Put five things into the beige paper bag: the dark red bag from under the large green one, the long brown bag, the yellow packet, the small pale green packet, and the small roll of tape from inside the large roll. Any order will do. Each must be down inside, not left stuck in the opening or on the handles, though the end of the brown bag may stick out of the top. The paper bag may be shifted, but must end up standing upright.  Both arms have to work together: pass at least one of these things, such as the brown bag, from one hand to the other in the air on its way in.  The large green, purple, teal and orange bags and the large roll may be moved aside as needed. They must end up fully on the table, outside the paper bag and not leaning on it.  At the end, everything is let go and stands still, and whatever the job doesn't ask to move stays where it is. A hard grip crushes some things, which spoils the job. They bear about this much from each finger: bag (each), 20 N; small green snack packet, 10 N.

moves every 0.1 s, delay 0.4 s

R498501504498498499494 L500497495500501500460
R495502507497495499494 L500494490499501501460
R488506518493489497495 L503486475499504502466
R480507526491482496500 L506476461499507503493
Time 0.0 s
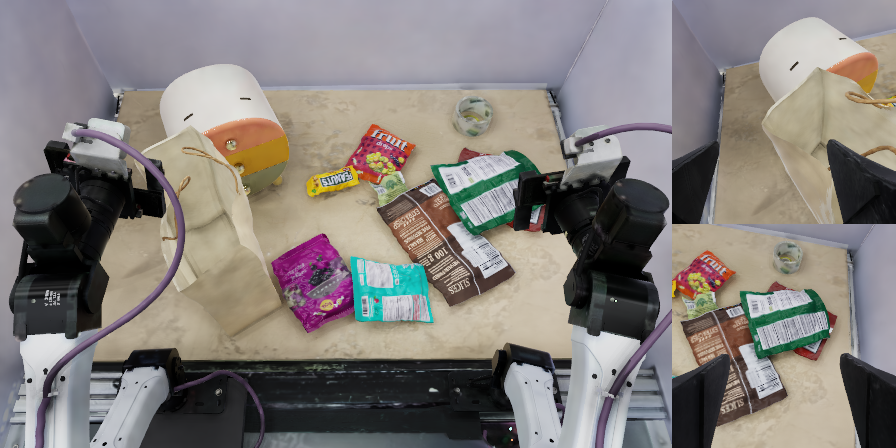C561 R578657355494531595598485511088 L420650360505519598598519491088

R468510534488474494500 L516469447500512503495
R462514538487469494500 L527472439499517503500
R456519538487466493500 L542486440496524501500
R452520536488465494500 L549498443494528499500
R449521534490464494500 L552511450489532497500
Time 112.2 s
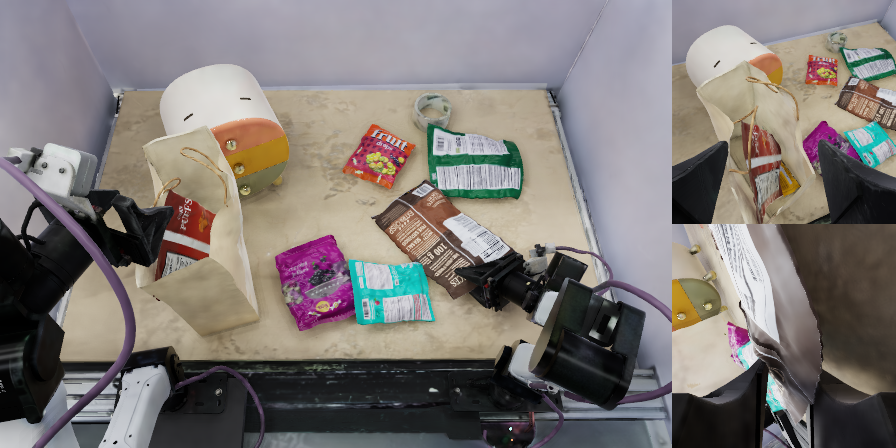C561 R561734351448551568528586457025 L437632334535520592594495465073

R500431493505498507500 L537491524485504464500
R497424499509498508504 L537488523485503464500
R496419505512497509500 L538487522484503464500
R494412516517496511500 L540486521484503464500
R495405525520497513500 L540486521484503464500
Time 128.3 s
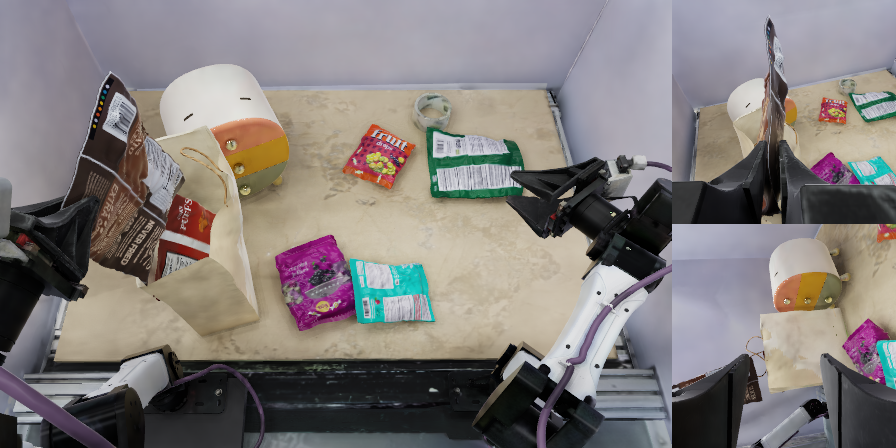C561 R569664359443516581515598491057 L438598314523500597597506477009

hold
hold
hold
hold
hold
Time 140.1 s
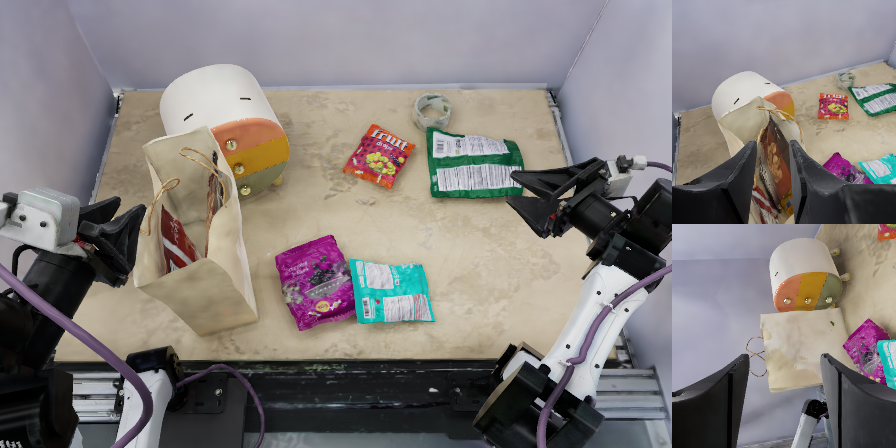C561 R569664359443516581515598491057 L437622327531497595595506469026

done
